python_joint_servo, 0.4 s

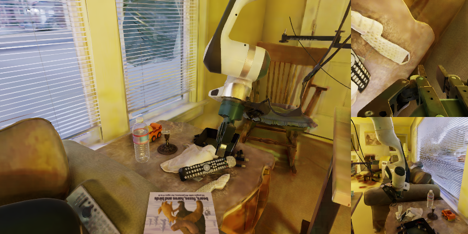R joints 8 38 12 -131 84 155 -94, 422 228 162, -2 56 -83, -50 71 50, 22. Camera 203 788 544, 52 -75 -40, -83 -56 -1
arm.servo_j([0.134, 0.659, 0.207, -2.288, 1.459, 2.704, -1.633])
arm.gripper.move(0.022)

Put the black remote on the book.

arm.servo_j([0.412, 0.701, -0.036, -2.235, 1.001, 2.859, -1.290])
arm.gripper.move(0.063)
